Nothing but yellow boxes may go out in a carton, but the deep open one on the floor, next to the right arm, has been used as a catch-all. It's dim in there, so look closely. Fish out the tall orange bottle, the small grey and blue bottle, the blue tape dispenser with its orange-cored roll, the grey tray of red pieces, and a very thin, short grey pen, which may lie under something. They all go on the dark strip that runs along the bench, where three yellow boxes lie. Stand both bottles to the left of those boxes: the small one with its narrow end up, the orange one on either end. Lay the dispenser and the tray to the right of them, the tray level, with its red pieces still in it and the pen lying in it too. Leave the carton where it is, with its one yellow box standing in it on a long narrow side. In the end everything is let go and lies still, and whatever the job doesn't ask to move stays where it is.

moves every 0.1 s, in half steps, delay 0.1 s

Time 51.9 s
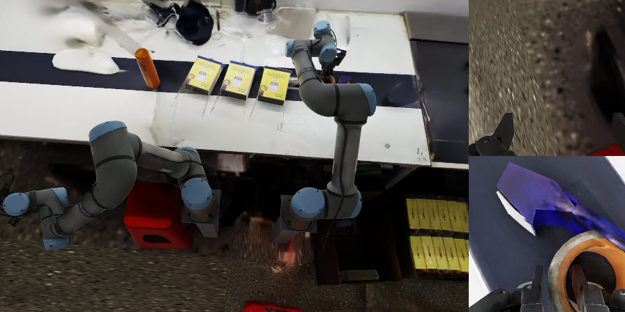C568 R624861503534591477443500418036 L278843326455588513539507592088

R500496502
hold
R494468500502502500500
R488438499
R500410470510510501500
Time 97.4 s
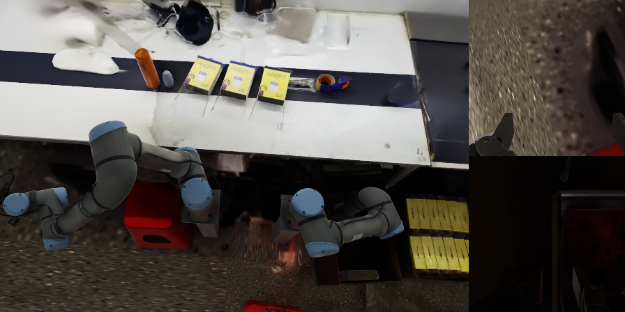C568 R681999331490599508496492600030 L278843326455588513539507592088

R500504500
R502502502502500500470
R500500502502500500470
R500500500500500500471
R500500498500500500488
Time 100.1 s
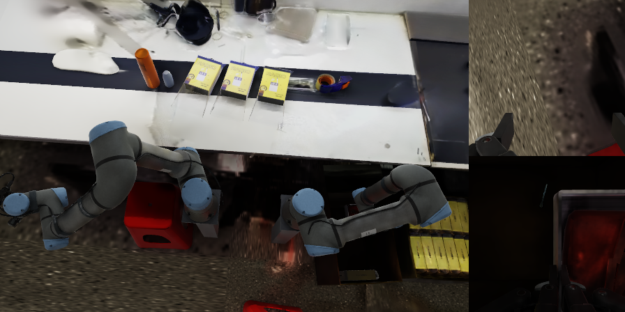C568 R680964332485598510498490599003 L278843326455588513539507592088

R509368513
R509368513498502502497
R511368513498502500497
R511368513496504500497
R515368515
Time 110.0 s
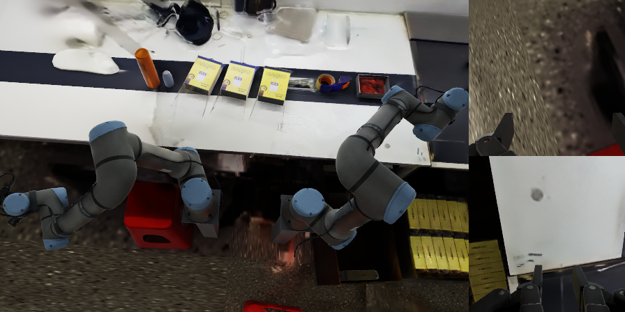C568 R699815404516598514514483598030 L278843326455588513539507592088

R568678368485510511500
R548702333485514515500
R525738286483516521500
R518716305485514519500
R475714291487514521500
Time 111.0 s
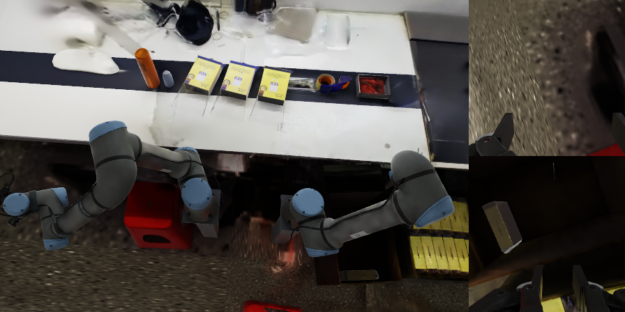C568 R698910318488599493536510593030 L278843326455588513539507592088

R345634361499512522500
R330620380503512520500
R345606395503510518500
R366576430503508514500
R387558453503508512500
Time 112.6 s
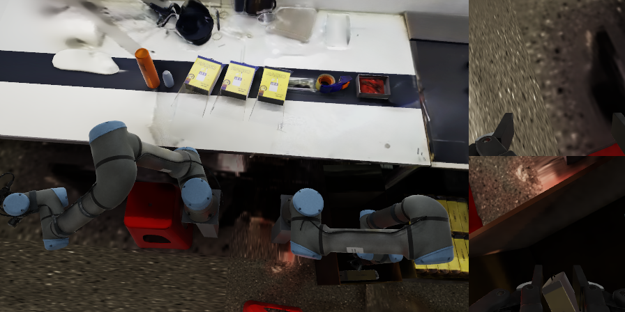C568 R653957285466594500543516589030 L278843326455588513539507592088

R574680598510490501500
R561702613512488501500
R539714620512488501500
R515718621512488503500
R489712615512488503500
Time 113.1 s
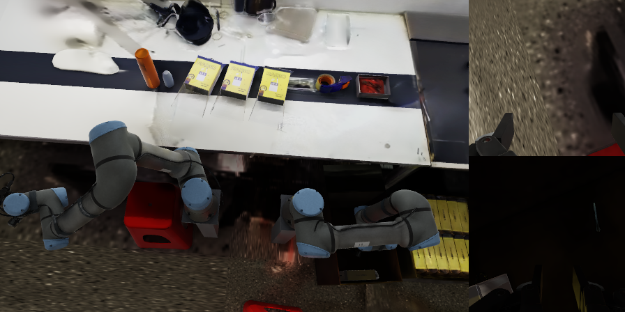C568 R666994305465594504535509593030 L278843326455588513539507592088

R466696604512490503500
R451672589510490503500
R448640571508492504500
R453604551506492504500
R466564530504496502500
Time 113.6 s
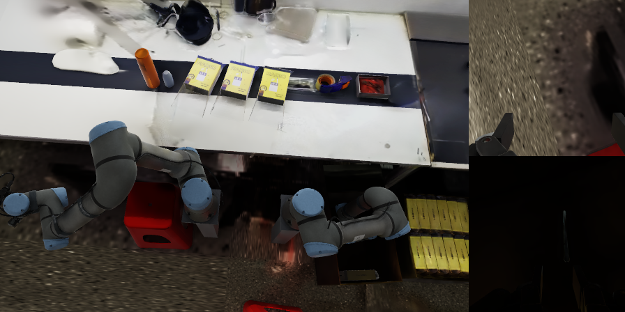C568 R659999329462592510527501596030 L278843326455588513539507592088

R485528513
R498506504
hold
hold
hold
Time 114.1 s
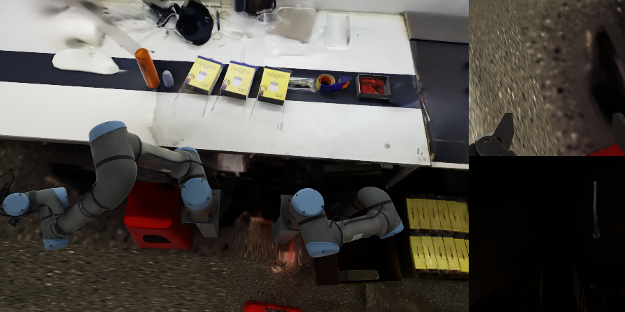C568 R656999331461592510526500597030 L278843326455588513539507592088

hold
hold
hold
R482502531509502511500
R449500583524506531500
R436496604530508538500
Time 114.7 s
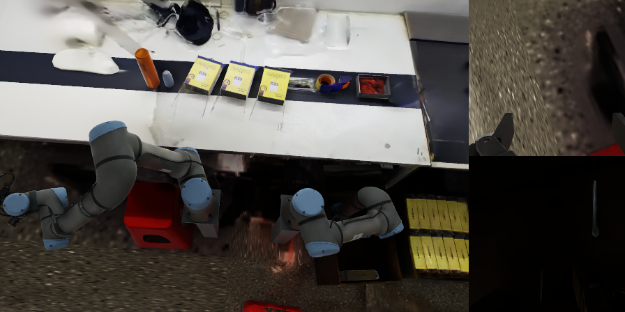C568 R654999335458590514527498596030 L278843326455588513539507592088

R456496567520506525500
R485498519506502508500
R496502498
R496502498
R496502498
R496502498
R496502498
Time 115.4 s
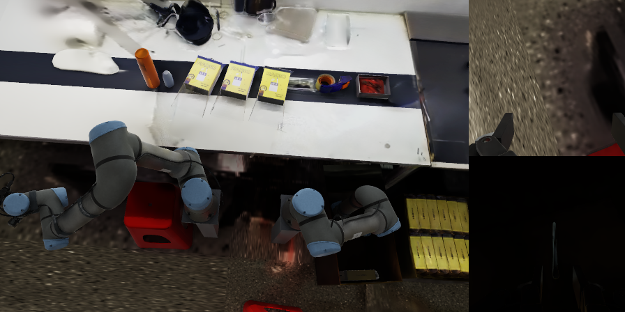C568 R648999346447581525530491595030 L278843326455588513539507592088

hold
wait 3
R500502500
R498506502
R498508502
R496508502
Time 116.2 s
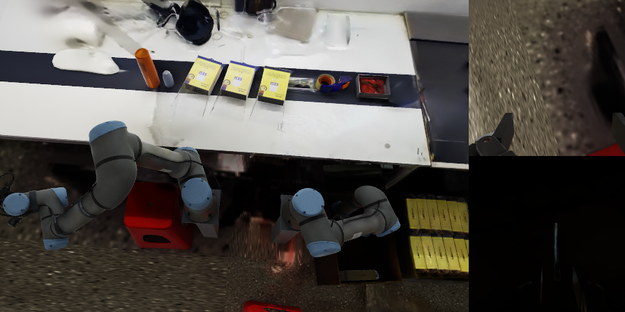C568 R647999346447581524530491595030 L278843326455588513539507592088

R498506502500500502500
R498506502
R500504502
R498504502
R496504502
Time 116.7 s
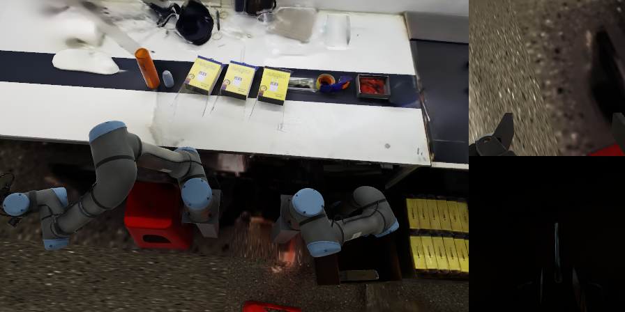C568 R647999346446581524530492595030 L278843326455588513539507592088

R496504504
R498504504
R498504504
R498504502
R496504502
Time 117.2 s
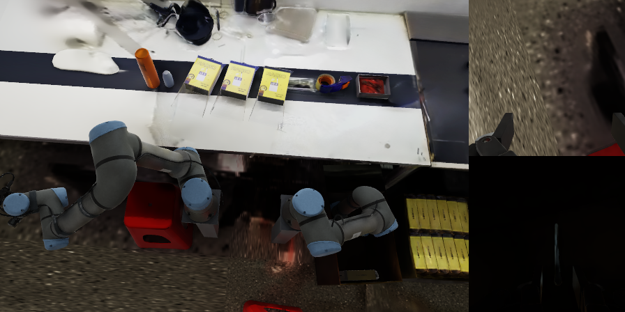C568 R646999346446581524530491595030 L278843326455588513539507592088

R498504502
R498504502
R500502502500500500470
R500500502500500500470
R500498502500500500471
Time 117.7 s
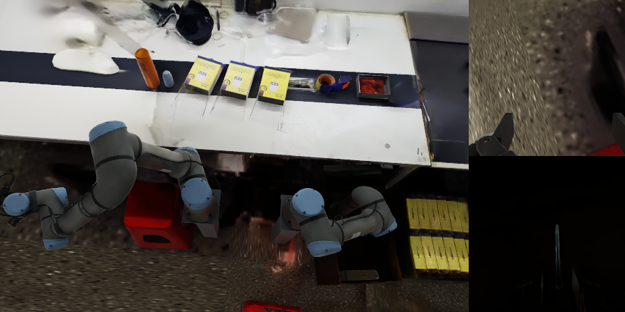C568 R645999346446581524530491595020 L278843326455588513539507592088

R500498502500500500488
R500500502500500500495
R502500502500500500495
R502500502500500500495
hold
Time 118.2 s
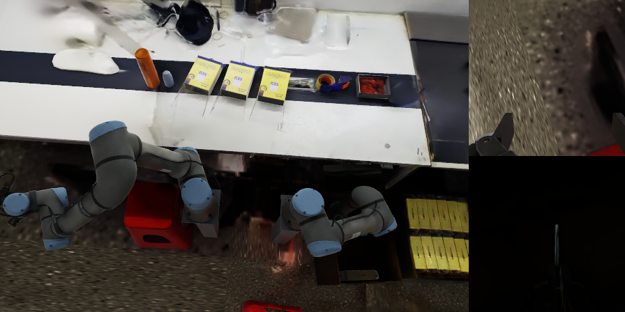C568 R645999347446581524530492595006 L278843326455588513539507592088

hold
R502464500
R502430500
R508390496502502500495
R516380493
R525370490504506500495
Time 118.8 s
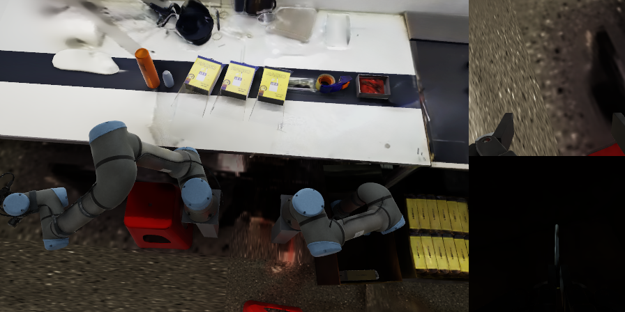C568 R646999346446580525531491595006 L278843326455588513539507592088

R531372488506508500495
R537372490506510500495
R536372492504508502495
R534372502502506502495
R530370506500506504495
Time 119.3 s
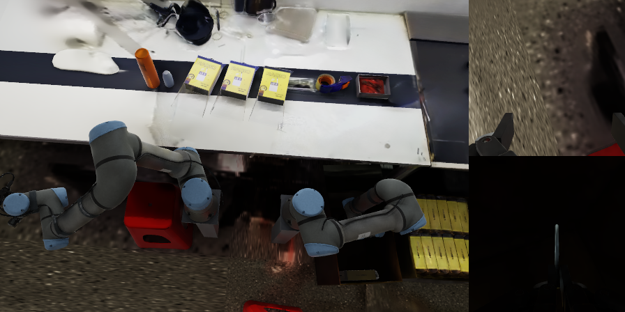C568 R652999344447579530536488593006 L278843326455588513539507592088

R529370512498506504495
R529370514498506506495
R529372518498504504495
R529372518498504504495
R529372518496504504495
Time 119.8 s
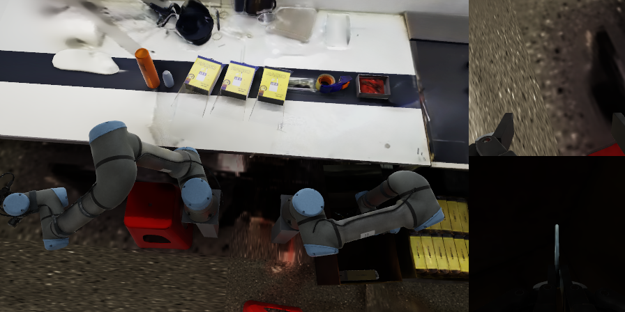C568 R659977347446578532540490591006 L278843326455588513539507592088

R531372520496504506495
R529372522496502506495
R529370522496502506495
R527370522496502504495
R527372522494504504495
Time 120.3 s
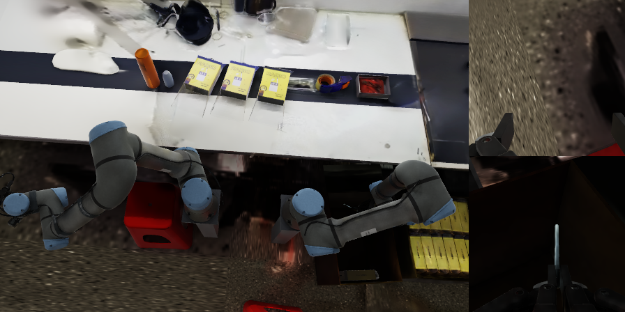C568 R666948352443576531543495590006 L278843326455588513539507592088

R528372524494504504495
R528372524494504506495
R526372525496502506495
R526372525496502506495
R528372524496504504495
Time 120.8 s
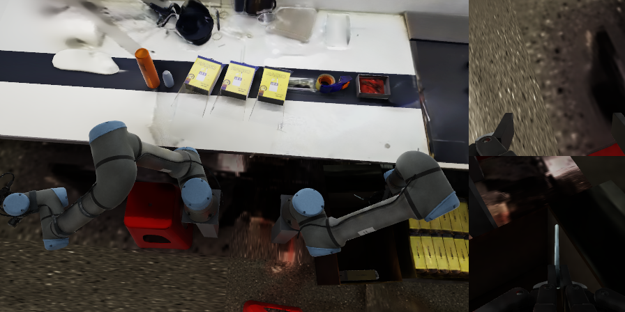C568 R671919357440574530545501589006 L278843326455588513539507592088

R528372524496504504495
R528372524496504502495
R528370526496502502495
R528370526494504504495
R526372527494504504495
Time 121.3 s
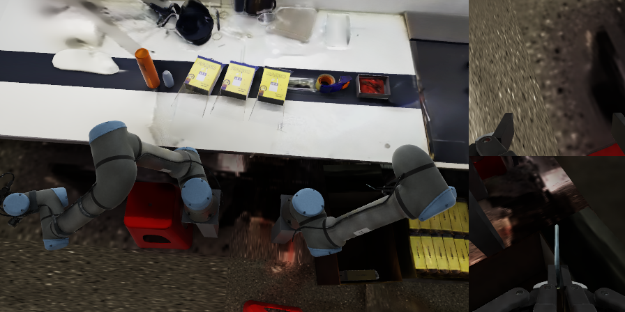C568 R677890363439573529547505588006 L278843326455588513539507592088

R526372525494504504495
R524372525
R526370525496502502495
R524370527496504502495
R521382523494504504495
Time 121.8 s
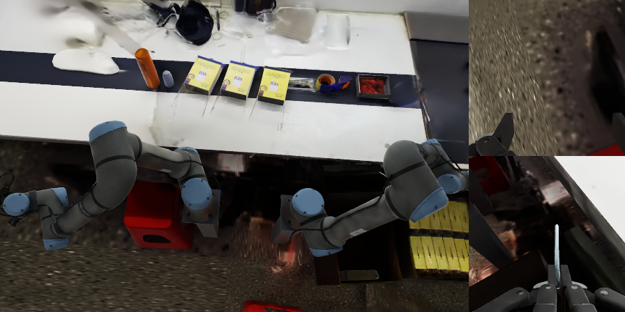C568 R683861368437573528549510586006 L278843326455588513539507592088

R519396521496504502495
R513440511
R506474506
hold
hold
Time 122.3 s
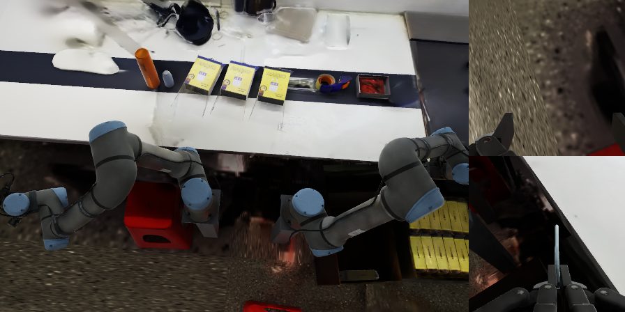C568 R686845371437572527551513585005 L278843326455588513539507592088

R507500514
R527502554500496498495
R553504613500494494495
R569508676500490492495
R568512728501488490495
R554516769501486490495
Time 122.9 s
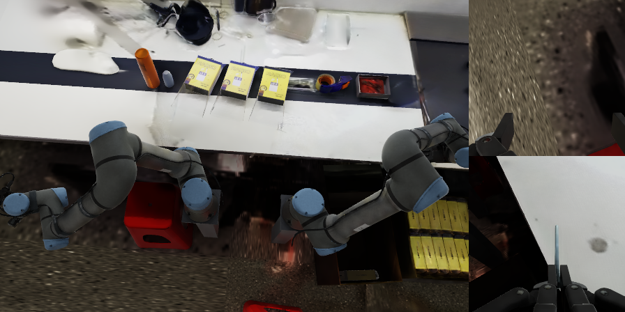C568 R695846394438575525548511587005 L278843326455588513539507592088

R528520797503486490495
R494522807505486490495
R462522799508486492495
R436522772508488494495
R426522733506488496495
